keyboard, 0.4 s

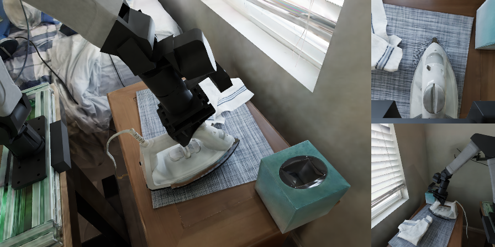R -65 421 338, 30 95 10, 36 -2 -93, 31. Camera 551, -10 74 66, 99 13 0

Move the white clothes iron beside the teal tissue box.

> f12 x31
